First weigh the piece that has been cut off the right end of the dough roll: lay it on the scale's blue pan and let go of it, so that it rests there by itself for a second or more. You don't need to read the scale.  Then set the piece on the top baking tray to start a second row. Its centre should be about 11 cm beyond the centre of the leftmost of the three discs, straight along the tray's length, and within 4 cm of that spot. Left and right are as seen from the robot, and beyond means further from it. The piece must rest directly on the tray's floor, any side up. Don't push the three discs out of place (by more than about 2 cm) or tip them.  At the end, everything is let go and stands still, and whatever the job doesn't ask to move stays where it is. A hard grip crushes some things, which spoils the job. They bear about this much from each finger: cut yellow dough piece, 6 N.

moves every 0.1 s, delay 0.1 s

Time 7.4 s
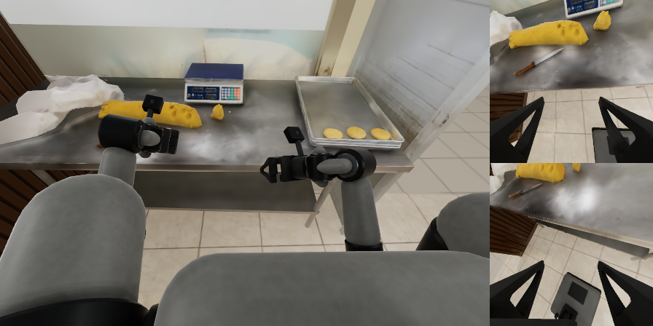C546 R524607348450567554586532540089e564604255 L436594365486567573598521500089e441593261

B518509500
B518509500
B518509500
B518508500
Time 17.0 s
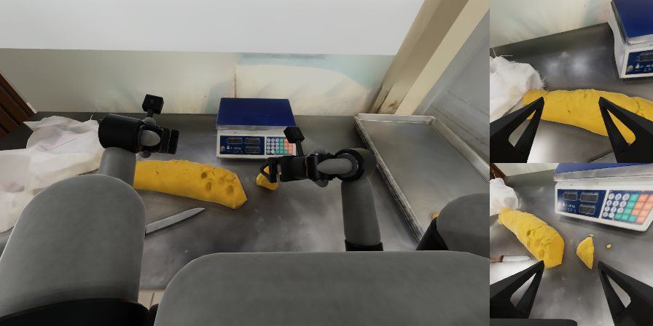C546 R524607348450567554586532540089e564604255 L436594365486567573598521500089e441593261

B518508500
B513506500
B509504500
B504502500
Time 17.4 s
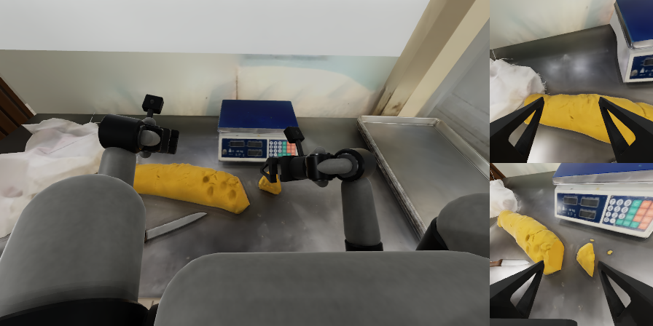C546 R524607348450567554586532540089e565604255 L436594365486567573598521500089e441593261

hold
hold
hold
R505510510500500500483
R509521519500501501483
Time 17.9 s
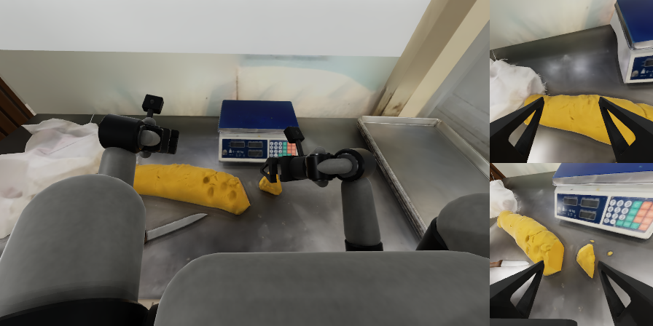C546 R524607348450567554586532540089e564604255 L436594365486567573598521500089e441593261

R510520518500502500492
R504519513500501500488
R501520514501501500488
R501523512500501500494
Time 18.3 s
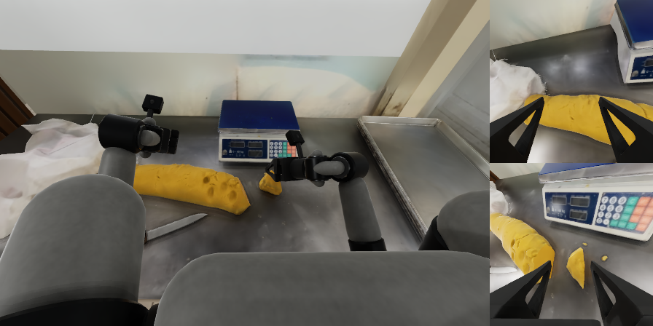C546 R527616355451567556587532537062e569603256 L436594365486567573598521500089e441593261

R498512505
R496508502
R494509502
R493512501e505497500
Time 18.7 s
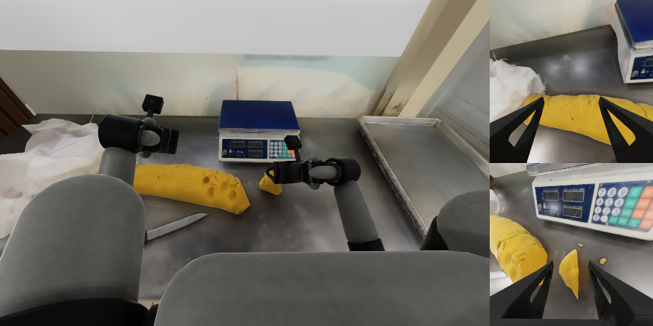C546 R527622358452567556587532537058e571603256 L436594365486567573598521500089e441593261

R495511500e505498500
R496508500
R497506501
R497507500
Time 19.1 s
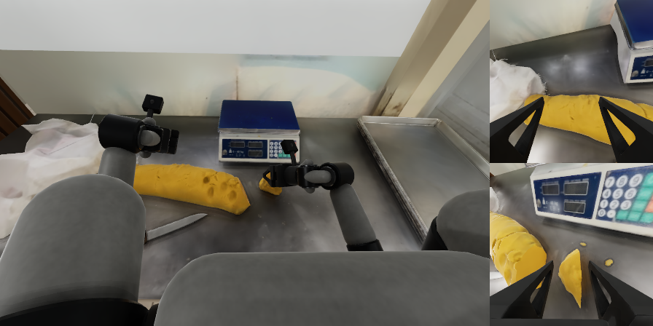C546 R525626358451567556587533537058e572602256 L436594365486567573598521500089e441593261

R497507500
R497506500
R497504500
hold
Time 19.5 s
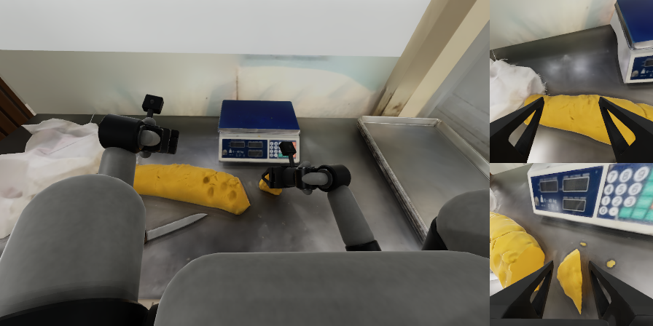C546 R525628358451567556587533537058e572602255 L436594365486567573598521500089e441593261

hold
hold
hold
hold
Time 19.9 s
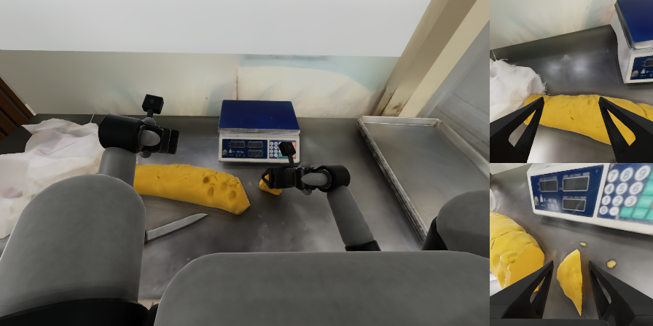C546 R524629358451567556587532537058e572602255 L436594365486567573598521500089e441593261

hold
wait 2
R500499500500500500481
R500499500500500500481
R500499500500500500491
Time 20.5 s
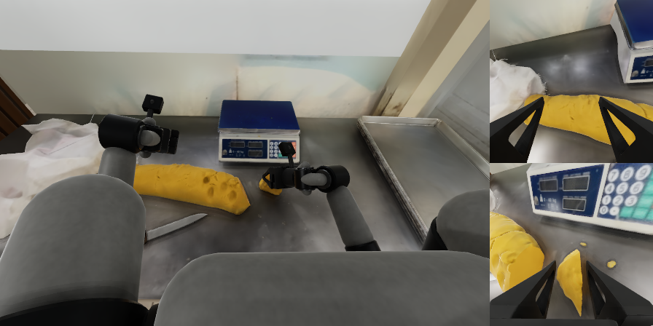C546 R524629358451567556587532537044e572602255 L436594365486567573598521500089e441593261

hold
hold
hold
R500499500500500500495
R500499500500500500495
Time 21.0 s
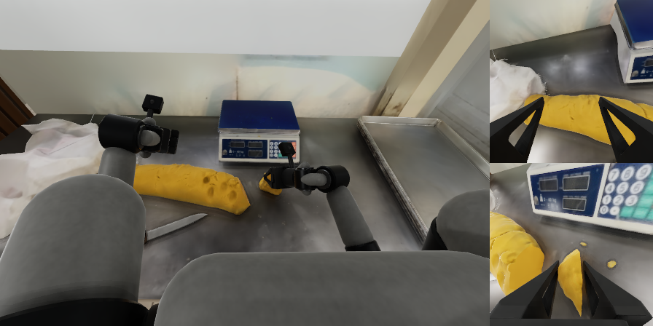C546 R524629358451567556587532537038e572602255 L436594365486567573598521500089e441593261

hold
hold
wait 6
R500490501
R500480502
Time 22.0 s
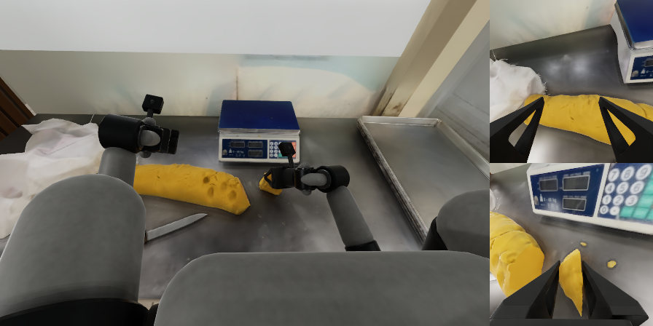C546 R524629358451567556587532537035e572602255 L436594365486567573598521500089e441593261

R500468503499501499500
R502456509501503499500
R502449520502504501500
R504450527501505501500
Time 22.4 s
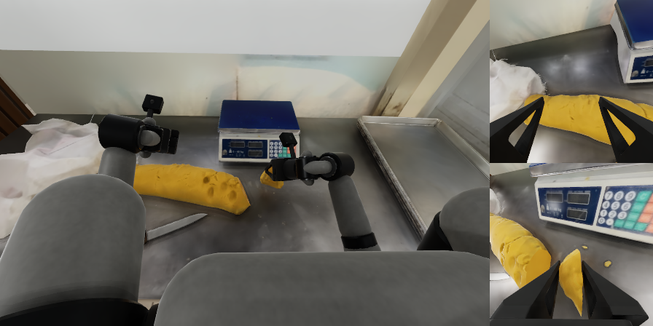C546 R524618359453569556588531535035e567602261 L436594365486567573598521500089e441593261

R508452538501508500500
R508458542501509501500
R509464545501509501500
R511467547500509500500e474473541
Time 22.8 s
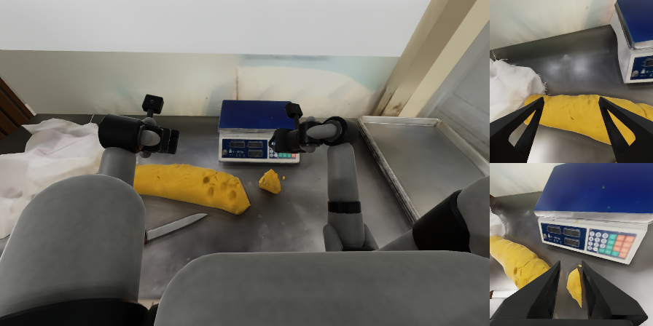C546 R527601374459568561591532526034e557597275 L436594365486567573598521500089e441593261

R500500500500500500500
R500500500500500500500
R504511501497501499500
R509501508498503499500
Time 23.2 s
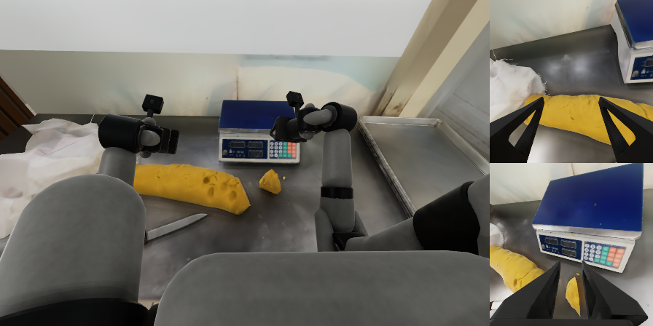C546 R529600380463569562593530522034e553594280 L436594365486567573598521500089e441593261

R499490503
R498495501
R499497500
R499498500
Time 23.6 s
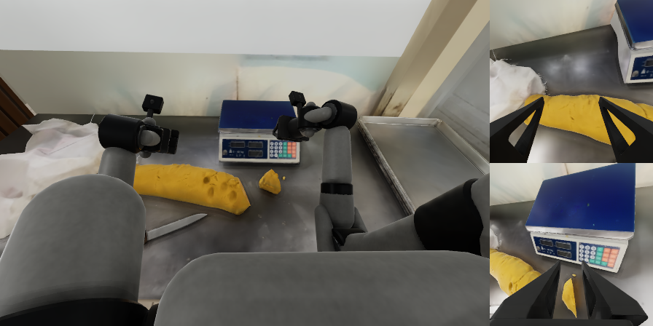C546 R531599382464569563593530520034e553593282 L436594365486567573598521500089e441593261

R498503486501496500514
R498509472501493501514
R498518464500492501509
R499528463498492500515
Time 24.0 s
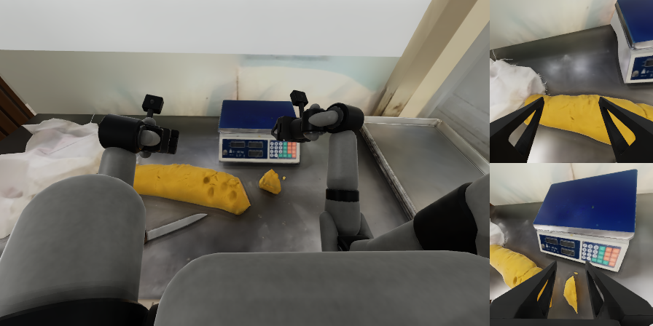C546 R530598376460566564592530526047e556596277 L436594365486567573598521500089e441593261

R496526464499491500514
R496522468500492501508
R495529476500495501500
R493535484
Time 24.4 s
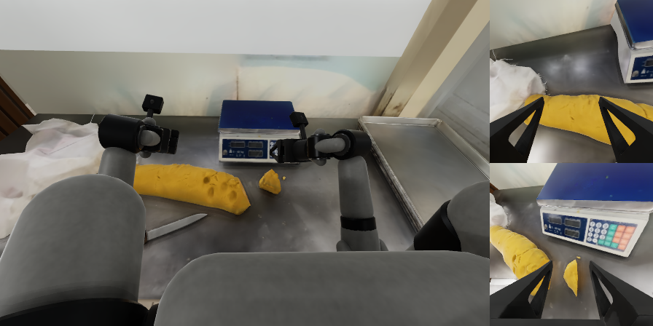C546 R529607364454566559588531535061e564601266 L436594365486567573598521500089e441593261

R492535487
R496525491
R496520495499500499495
R495518498499500499495
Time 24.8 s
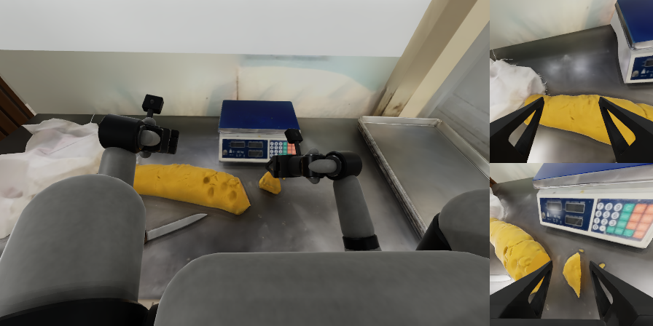C546 R527617360453566559588531536060e567603258 L436594365486567573598521500089e441593261

R494519497e507499495
R497517497e508499495
R498514498
R498510499
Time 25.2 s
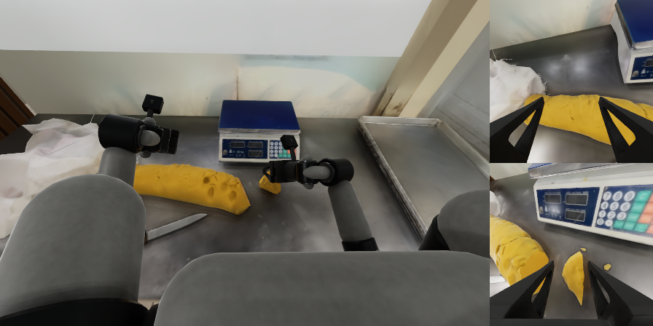C546 R525623360452566558588532537056e569603257 L436594365486567573598521500089e441593261

R498510498
R498511497
R498511497
R498511497
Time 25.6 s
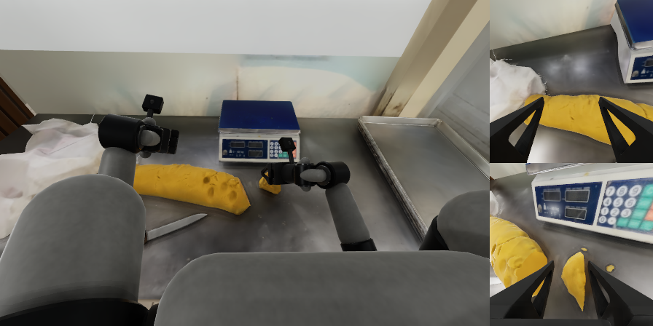C546 R524625360452566558588531537056e569603256 L436594365486567573598521500089e441593261

R499507498
R500505498
R500503498
R500503498
